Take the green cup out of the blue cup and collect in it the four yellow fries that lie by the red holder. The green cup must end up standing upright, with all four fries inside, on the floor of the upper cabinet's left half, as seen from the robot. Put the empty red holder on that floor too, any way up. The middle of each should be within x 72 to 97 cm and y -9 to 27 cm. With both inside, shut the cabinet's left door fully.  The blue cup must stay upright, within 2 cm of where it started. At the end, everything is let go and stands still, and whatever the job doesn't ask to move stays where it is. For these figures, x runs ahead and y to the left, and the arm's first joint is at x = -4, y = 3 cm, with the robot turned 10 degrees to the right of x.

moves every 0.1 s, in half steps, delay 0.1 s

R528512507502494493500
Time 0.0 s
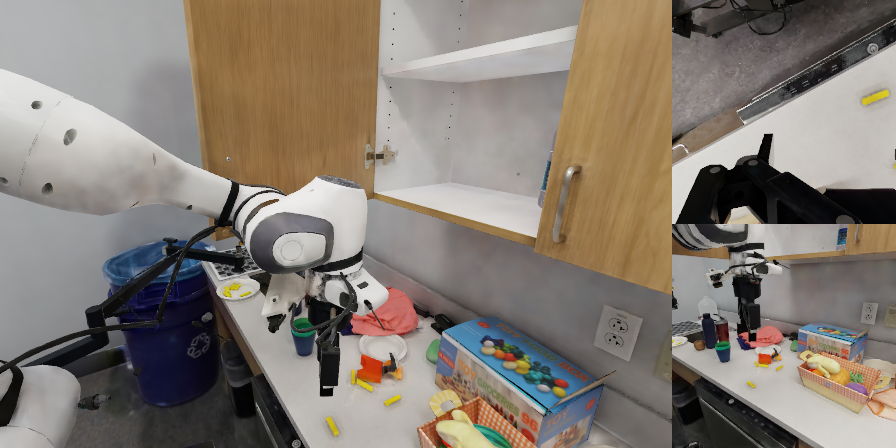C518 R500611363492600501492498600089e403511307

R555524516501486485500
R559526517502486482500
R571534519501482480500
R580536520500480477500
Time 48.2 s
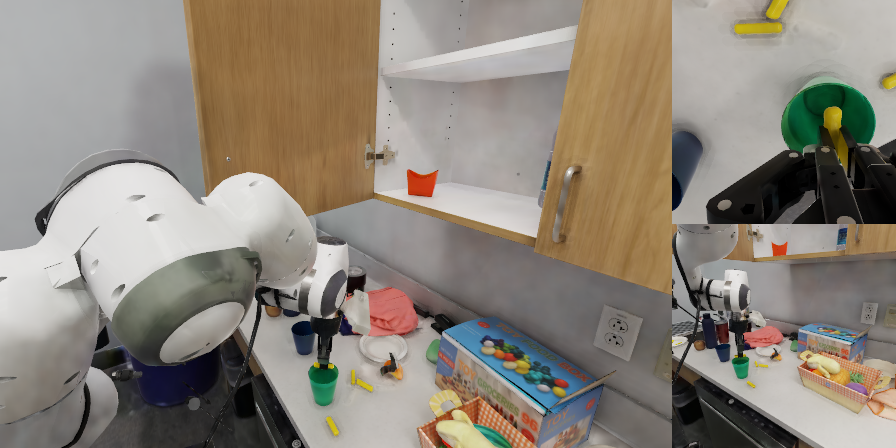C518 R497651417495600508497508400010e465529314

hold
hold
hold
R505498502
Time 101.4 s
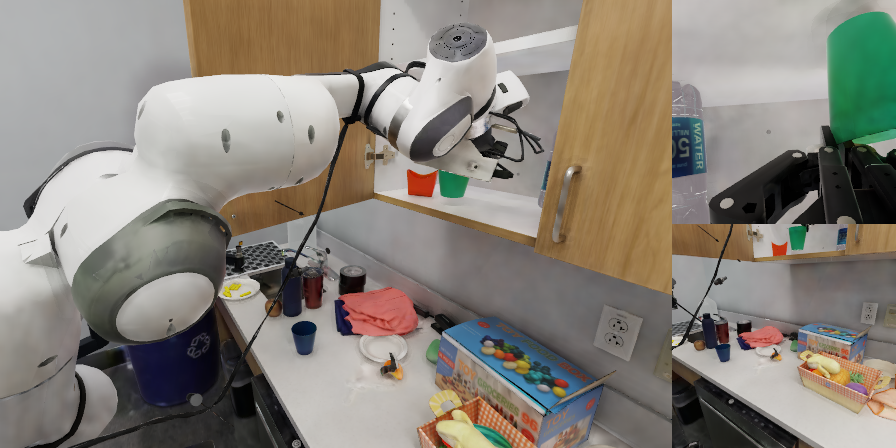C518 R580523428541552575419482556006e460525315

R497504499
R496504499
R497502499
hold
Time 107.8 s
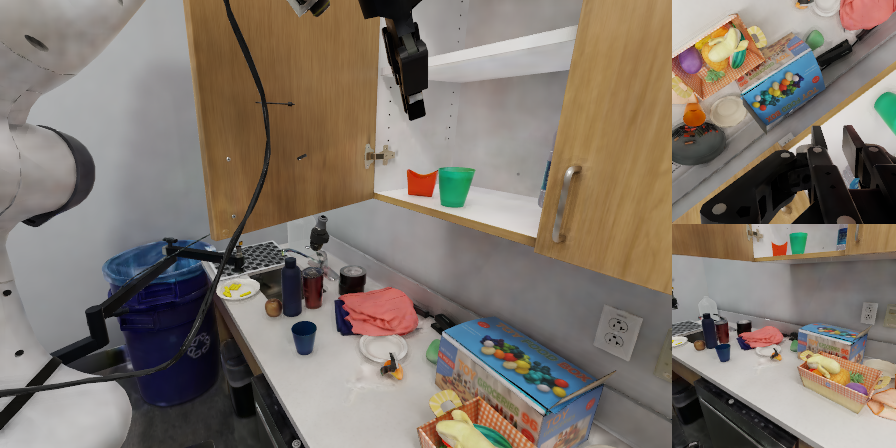C518 R531499360531586540494460591019e416512325

R412494486495514491500
R403492486496514489500
R417496488497510491500
R412496487496512489495
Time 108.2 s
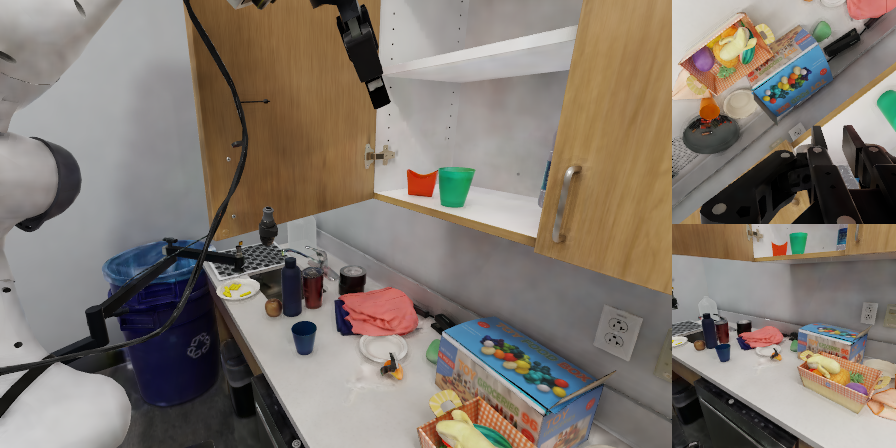C518 R518495358540585534500463593019e402515333

R410496488496512489495
R406492488496512489500
R422496490497510491500
R420494491498510490500
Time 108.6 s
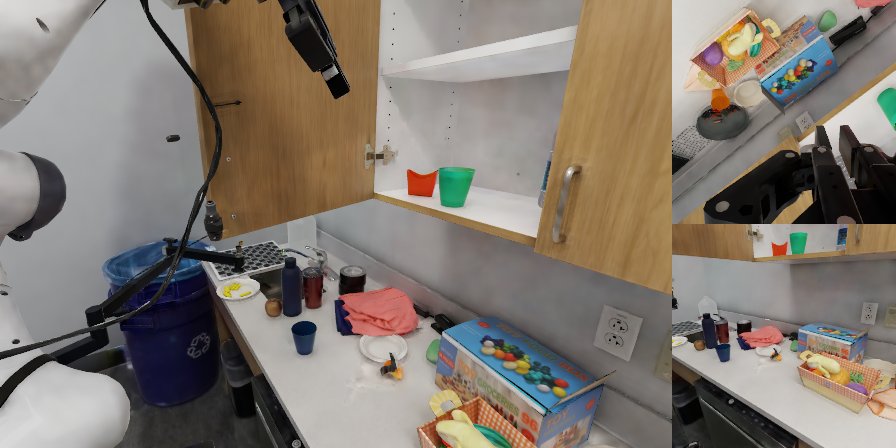C518 R506492357548582530503464593014e390521340

R416494492498510490500
R409490491500512487500
R425494493499510492500
R421492493499512492500
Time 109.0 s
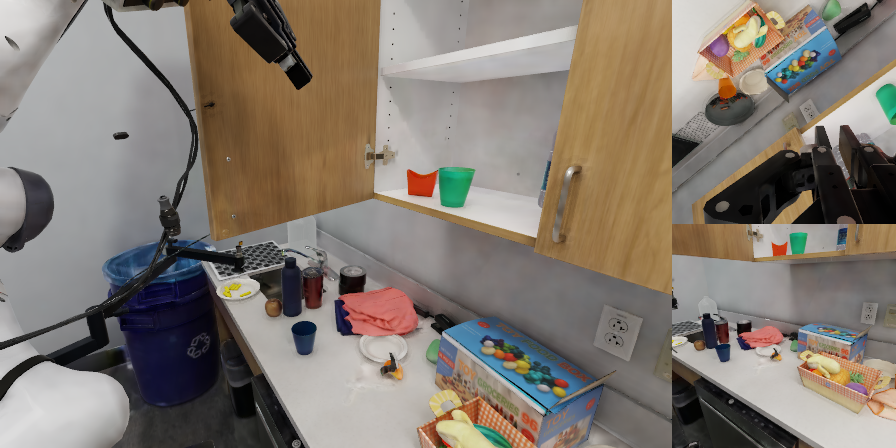C518 R494489357556579526504466594014e380527344

R418492492499514492500
R411490490498516490500
R423494488500514494500
R419496487499514492494
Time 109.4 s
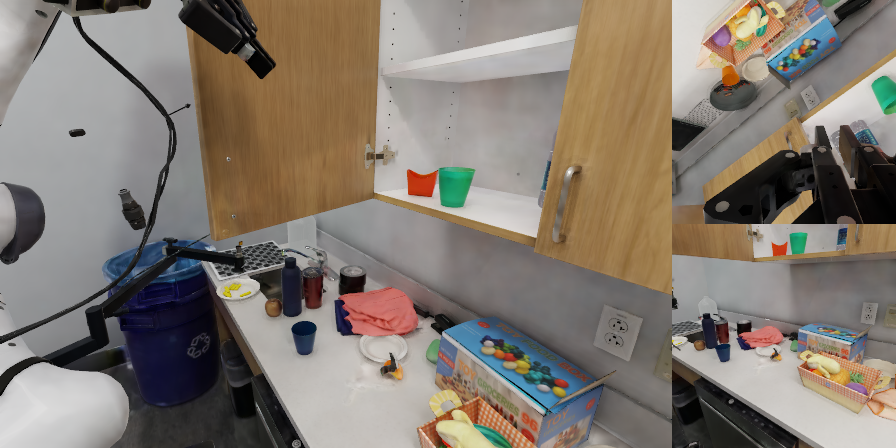C518 R483486357564574523506466594014e372533347

R417496483497516492494
R410492482497518491495
R425496481496516495500
R422496490498518494500
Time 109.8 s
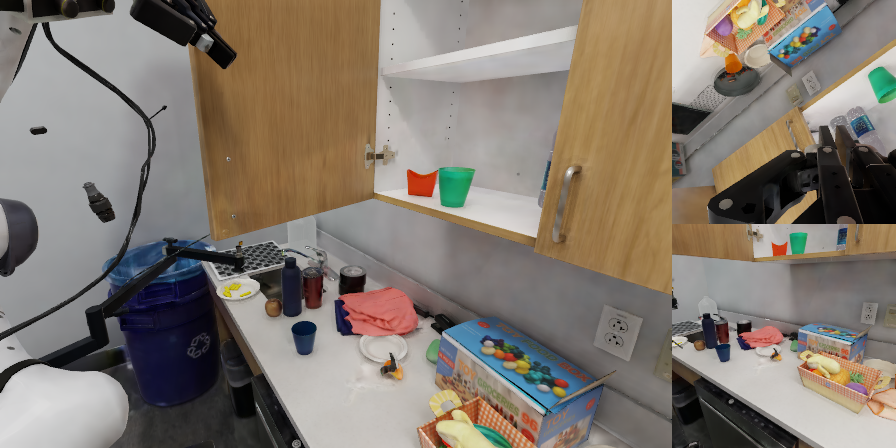C518 R471483358570568519508465593008e365540349

R420496497497518492500
R413494502497520491500
R427498499495518493500
R429500511497518492500
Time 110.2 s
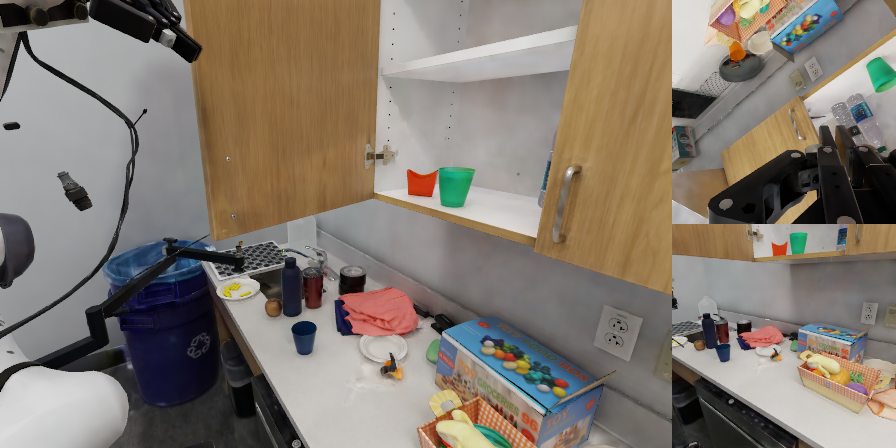C518 R459481360576563515511466593008e360547351

R432500523497520492500
R431500532497520492500
R442500523498520494500
R446498533497520492495
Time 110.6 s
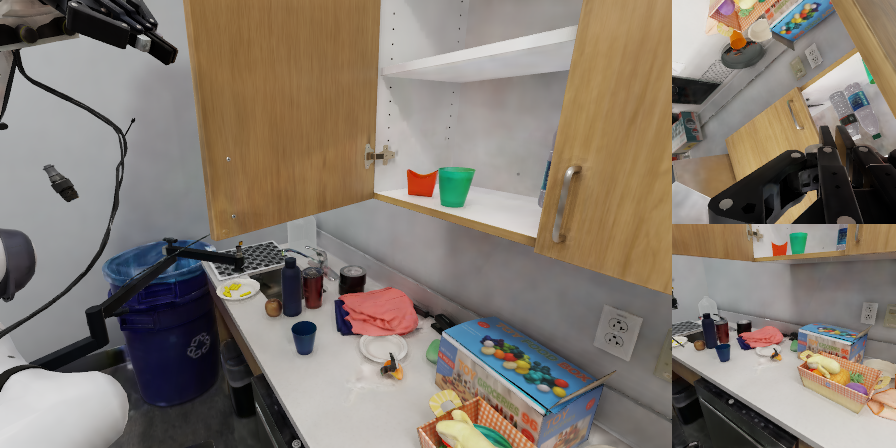C518 R449481366581557510513465593008e357554354

R449498540497520492495
R448496549497522491500
R458494537496520495500
R480494544496520495500
